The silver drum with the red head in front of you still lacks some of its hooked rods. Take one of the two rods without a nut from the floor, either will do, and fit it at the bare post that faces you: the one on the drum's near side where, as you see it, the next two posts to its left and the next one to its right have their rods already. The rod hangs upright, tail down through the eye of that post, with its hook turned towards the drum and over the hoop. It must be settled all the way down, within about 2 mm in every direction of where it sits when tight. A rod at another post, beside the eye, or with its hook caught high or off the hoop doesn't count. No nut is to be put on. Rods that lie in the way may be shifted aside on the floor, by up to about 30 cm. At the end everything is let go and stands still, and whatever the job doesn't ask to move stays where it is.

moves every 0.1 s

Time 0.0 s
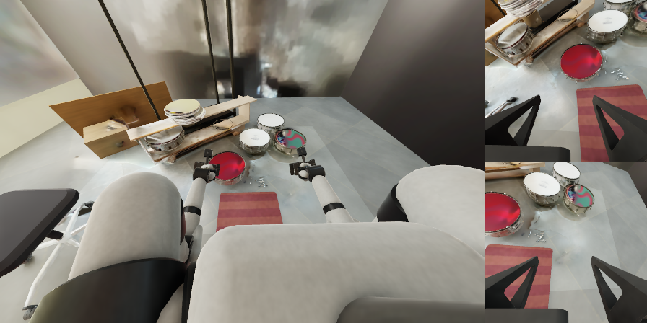C547 R582653387512566574598478503090e573601269 L445652385488565575598520499089e455601267

B504499504
L502497502 B509497506
L502497502 B514496508
L502498501 B517495509
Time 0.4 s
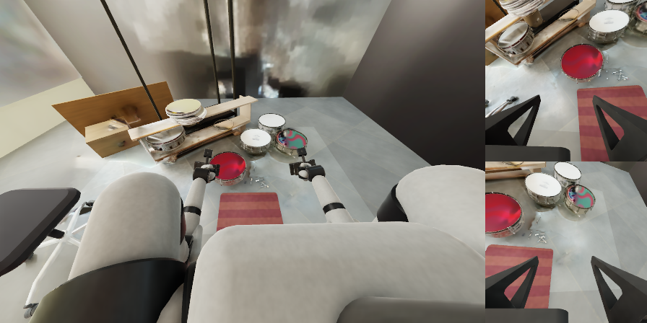C547 R582653387512566574598478503090e573601269 L445652385488565575598520499089e455601267

B518494509
B518494509
B518494509
B518494509
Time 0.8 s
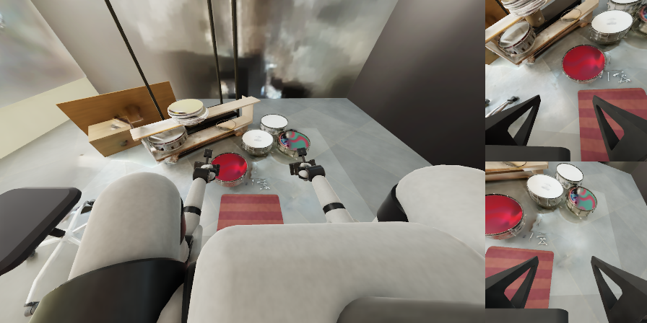C547 R582653387512566574598478503090e573601269 L445652385488565575598520499089e455601267

B518494509
B518494509
B518494509
B518494509
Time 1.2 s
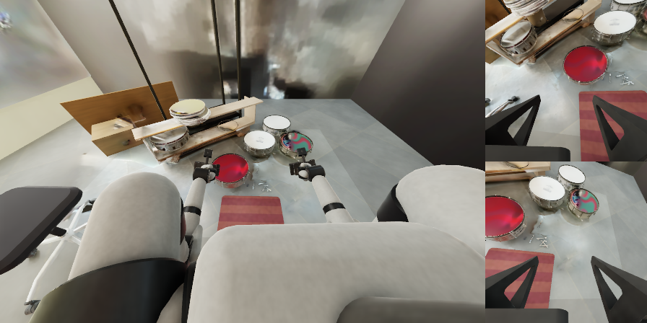C547 R582653387512566574598478503090e573601269 L445652385488565575598520499089e455601267

B518494509
B519493509
B519493509
B519493509
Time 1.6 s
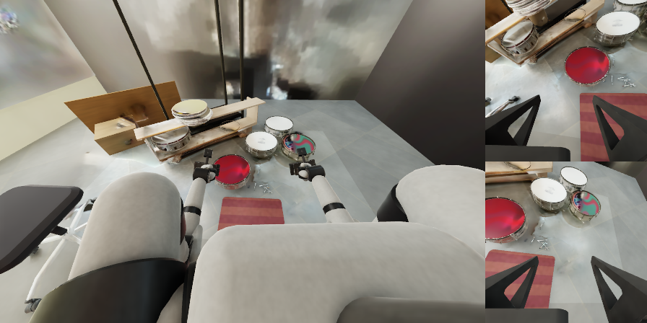C547 R582653387512566574598478503090e573601269 L445652385488565575598520499089e455601267

B518494509
B518494509
B518494509
B518494509
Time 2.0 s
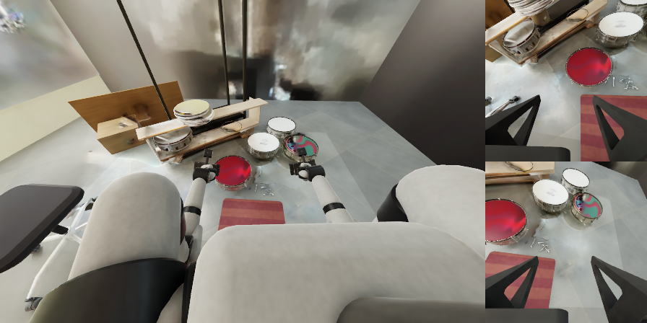C547 R582653387512566574598478503090e573601269 L445652385488565575598520499089e455601267

B518494509
B518494508
B518494509
B518494509
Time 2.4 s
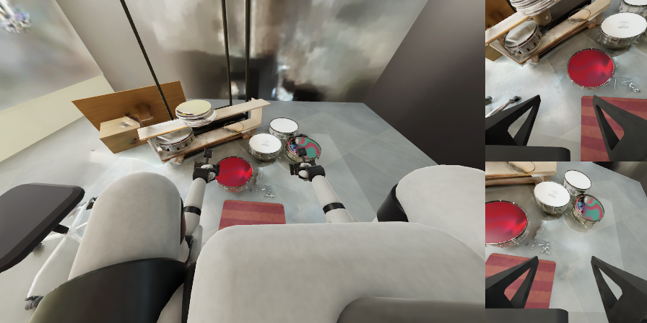C547 R582653387512566574598478503090e573601269 L445652385488565575598520499089e455601267

B518494509
B518494509
B518494509
B518494509
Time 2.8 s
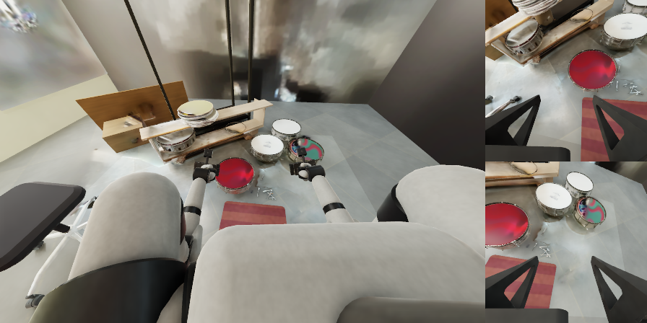C547 R582653387512566574598478503090e573601269 L445652385488565575598520499089e455601267

B518494509
B518493509
B518493509
B518493509
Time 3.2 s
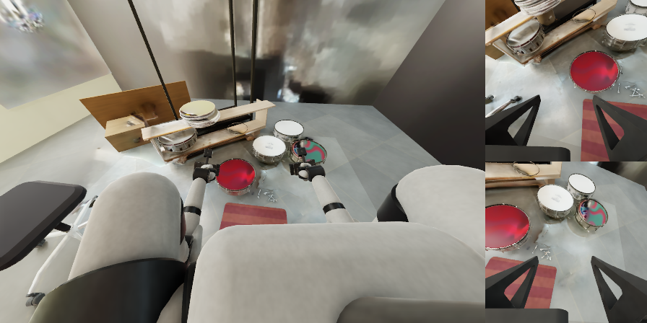C547 R582653387512566574598478503090e573601269 L445652385488565575598520499089e455601267

B518494509
B518494509
B518494509
B518494509
